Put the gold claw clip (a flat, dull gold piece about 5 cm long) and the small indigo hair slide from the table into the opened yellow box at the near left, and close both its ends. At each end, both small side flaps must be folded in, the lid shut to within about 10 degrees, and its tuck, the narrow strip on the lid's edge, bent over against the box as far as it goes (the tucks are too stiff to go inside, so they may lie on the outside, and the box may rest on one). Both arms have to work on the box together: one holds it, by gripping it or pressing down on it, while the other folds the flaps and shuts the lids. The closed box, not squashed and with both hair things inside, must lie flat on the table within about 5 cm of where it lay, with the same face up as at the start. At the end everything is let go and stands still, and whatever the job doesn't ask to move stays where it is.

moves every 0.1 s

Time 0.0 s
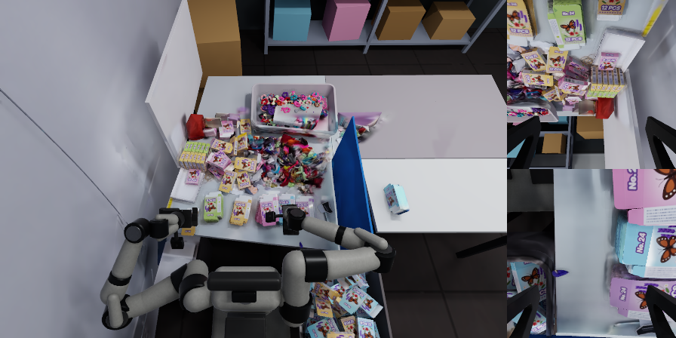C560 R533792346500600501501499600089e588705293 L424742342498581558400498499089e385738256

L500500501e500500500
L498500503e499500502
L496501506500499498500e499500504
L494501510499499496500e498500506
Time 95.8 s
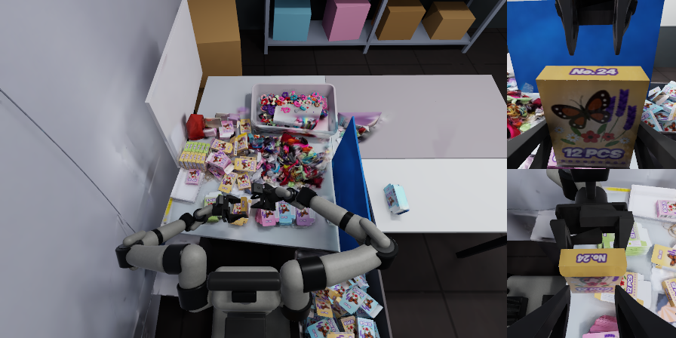C560 R492754357423563500500501600037e585693293 L485769356600495503503500400064e390726299

R511482501502500496500
R502492500
R498498497
R498499497
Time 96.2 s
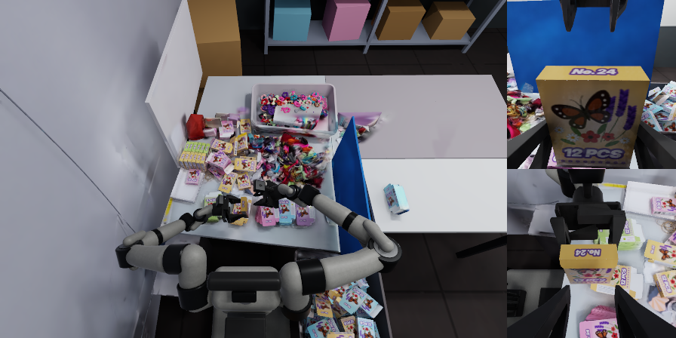C560 R494750358424565501500498600037e585690291 L485769356600495503503500400064e390726299

R498499498
R498499498
R498499498
hold
hold
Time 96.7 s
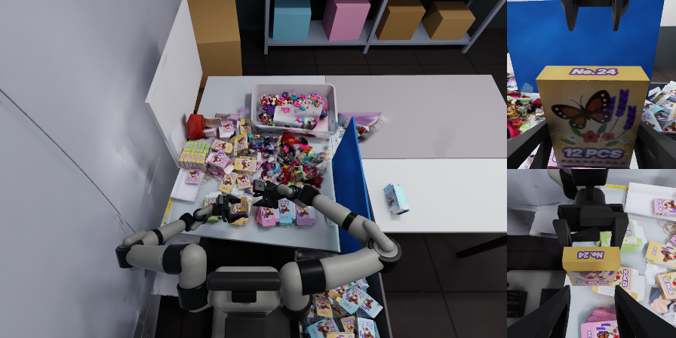C560 R493750357424565500500499600037e585690291 L485769356600495503503500400064e390726299

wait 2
L495502500502502503490
L490504500505505505490
L478509502511510511490
L468514505515513516490
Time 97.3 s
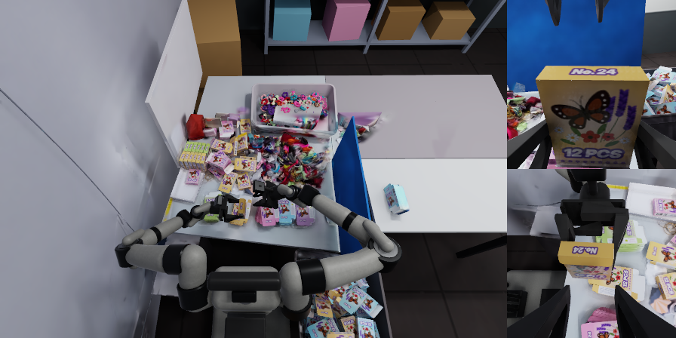C560 R493750357424565500500499600037e585690291 L481770356600504491491510401064e390724299

L462516506518515519490
L459517505520517520490
L458518505520518520490
L459517505519518520490
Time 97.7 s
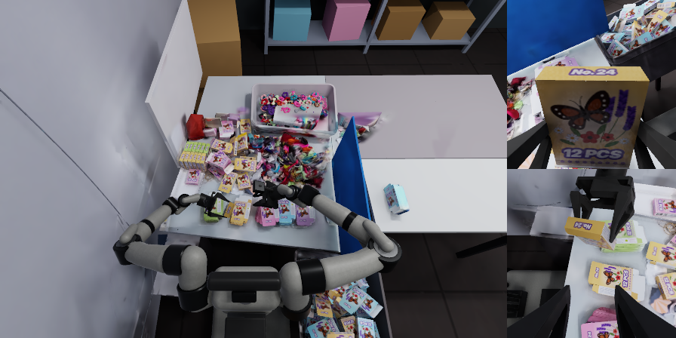C560 R493750357424565500500499600037e585690291 L464778357589536473461531413064e390721301

L460517504519518519490
L459517505519518520490
L458518505519518520490
L459518506520518519490
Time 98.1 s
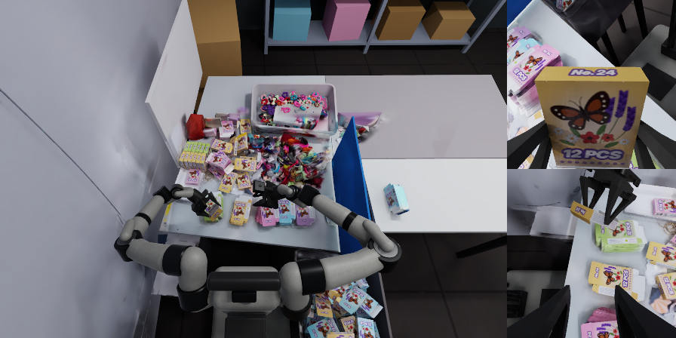C560 R493750357424565500500499600037e585690291 L448785358567567466431538438064e391719304

L458521506520517520490
L458524505519517520490
L460526506519517518490
L460528506519517518490
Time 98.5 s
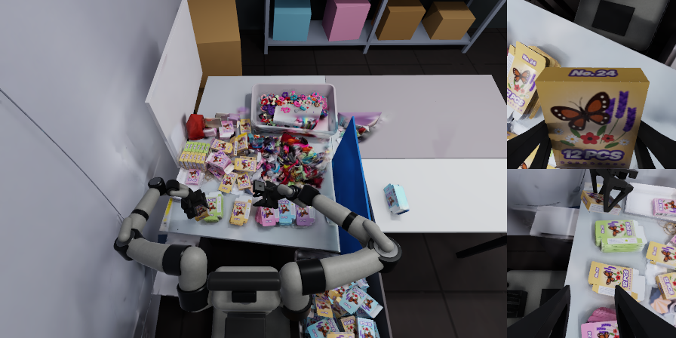C560 R493750357424565500500499600037e585690291 L430794362535591477409528470064e391720304

L461533500517517518490
L459534499517517518490
L464533499515515516490
L470534497512512514490
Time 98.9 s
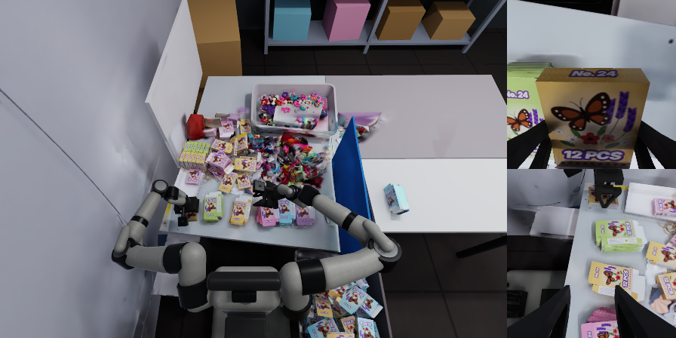C560 R493750357424565500500499600037e585690291 L415806365506600498400506498064e387728298

L481535495507508508490
L488533495503504504490
L495528496
L503523498
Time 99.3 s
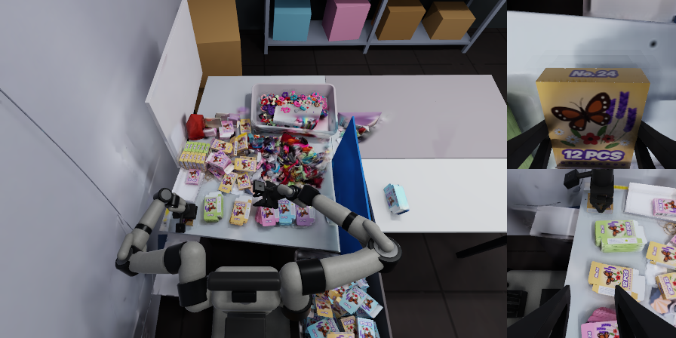C560 R493750357424565500500499600037e585690291 L410817364499600503400499504064e387736295

L502516499
L499511500
L498507500
L498505500e500495502
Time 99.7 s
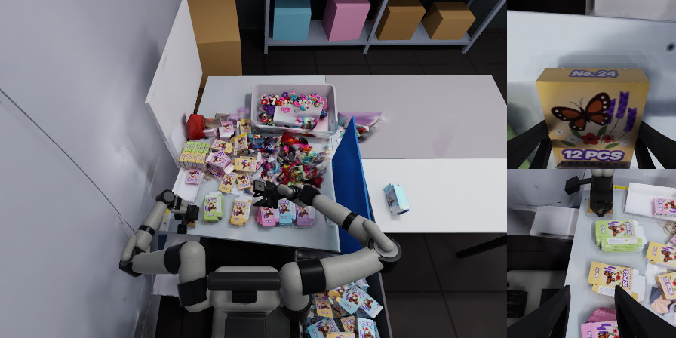C560 R493750357424565500500499600037e585690291 L412821364500600503400500505064e388740295

L498503500e499494501
L497502499
L496501500
L496501500
L496501500
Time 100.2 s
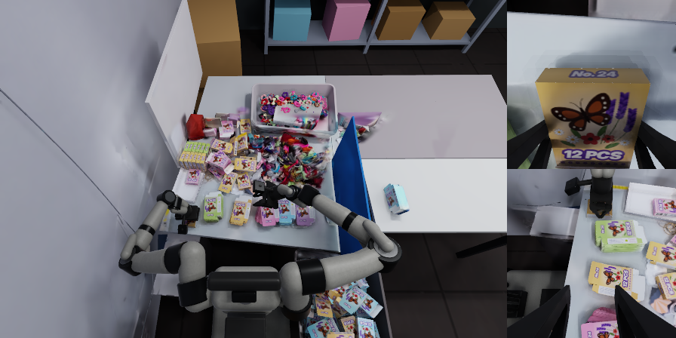C560 R493750357424565500500499600037e585690291 L412822364501600502400501505064e388739295

L497501500
hold
hold
L500500500500500500516
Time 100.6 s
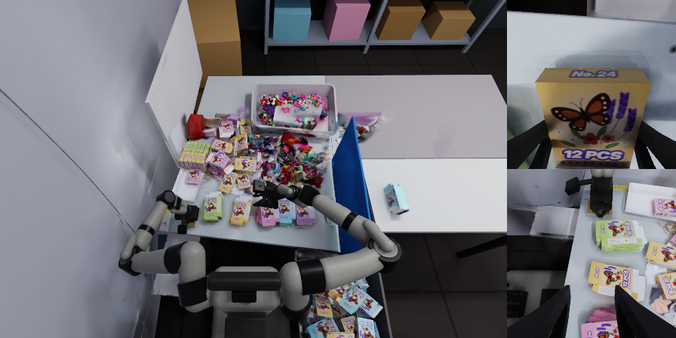C560 R493750357424565500500499600037e585690291 L411822364501600503400501505066e388739295

L500500500500500500516
L500500500500500500511
hold
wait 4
L500493500
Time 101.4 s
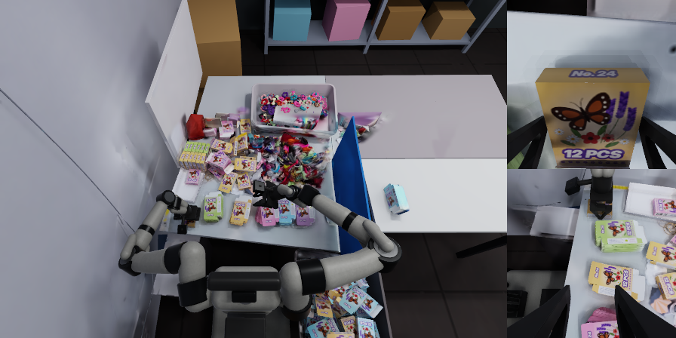C560 R493750357424565500500499600037e585690291 L411821364501600502400501504078e388738295

L500486500
L500474499
L500463502
L499458503
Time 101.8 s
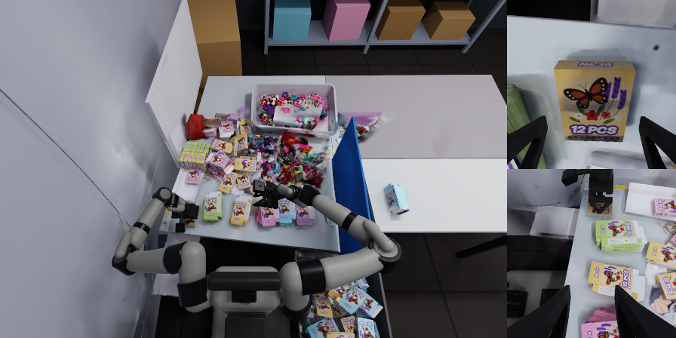C560 R493750357424565500500499600037e585690291 L411811363502600501400502503078e386731295

L498458503
L499469501
L499478500
L501490498
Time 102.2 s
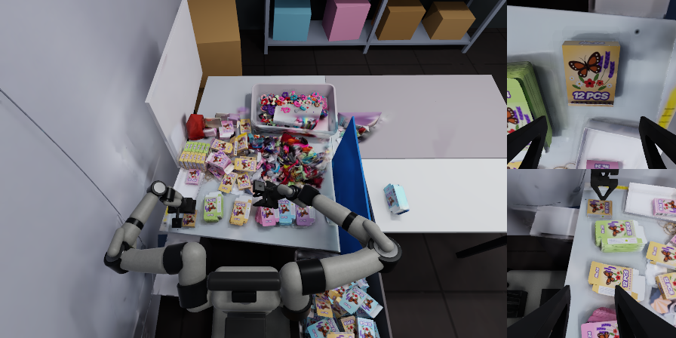C560 R493750357424565500500499600037e585690291 L410800364501600503400501503078e385722295

L502497497
L502500497
L502500498
L502500498
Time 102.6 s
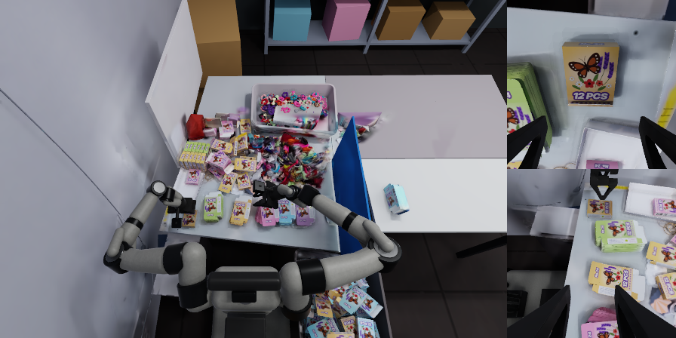C560 R493750357424565500500499600037e585690291 L410800364501600503400501503078e384721295

L502501497
L502501498
L502500499
Le500495501
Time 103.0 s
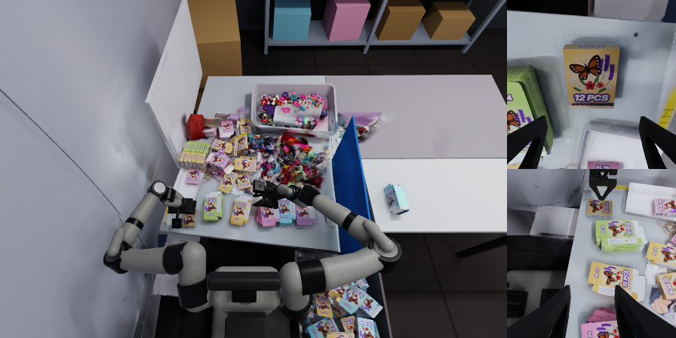C560 R493750357424565500500499600037e585690291 L411800363500600501400500504078e384721295

hold
L500498503
L499498504
hold
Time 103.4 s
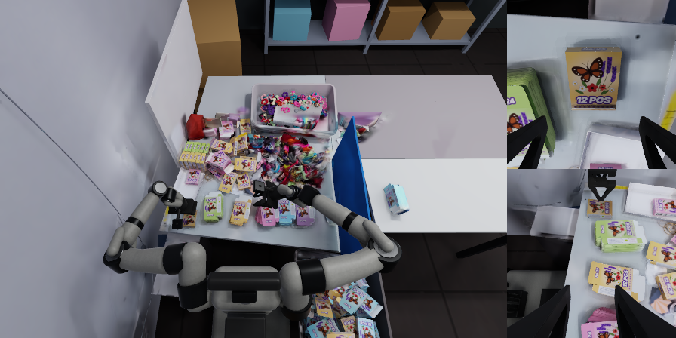C560 R493750357424565500500499600037e585690291 L411800363501600502400500505078e385720295

hold
hold
hold
hold
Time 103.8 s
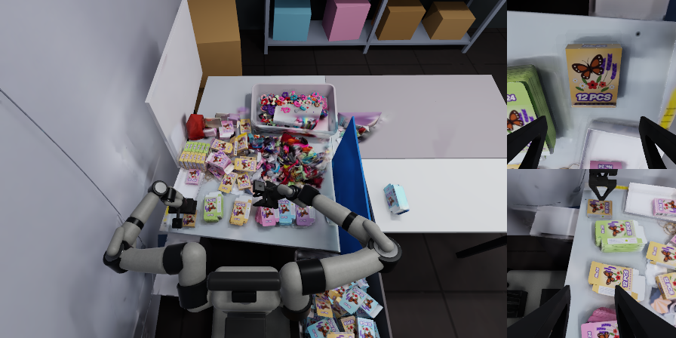C560 R493750357424565500500499600037e585690291 L411799364501600502400501505078e385720295

hold
hold
hold
hold
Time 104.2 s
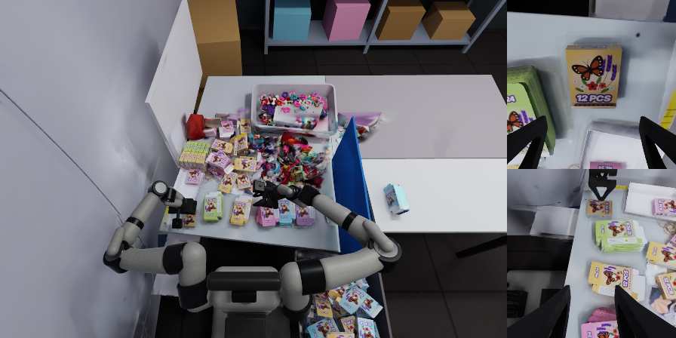C560 R493750357424565500500499600037e585690291 L411800363501600502400501505078e385720295

hold
hold
hold
hold
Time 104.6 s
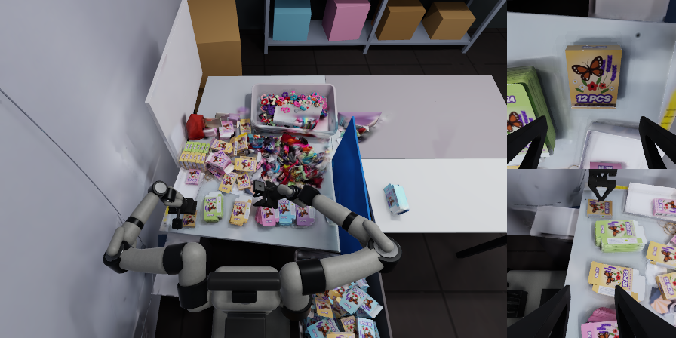C560 R493750357424565500500499600037e585690291 L411800363501600502400501505078e385720295

hold
hold
hold
hold
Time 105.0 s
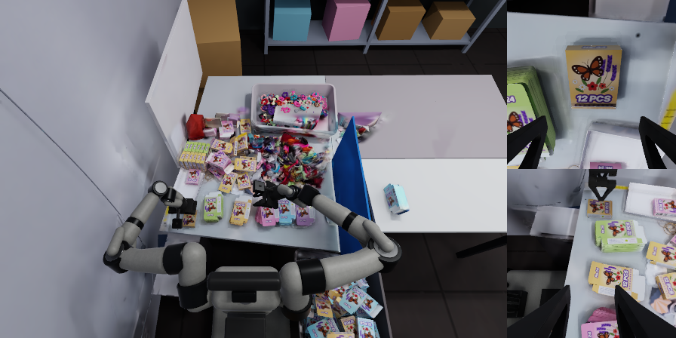C560 R493750357424565500500499600037e585690291 L411800363501600502400501505078e385720295

done
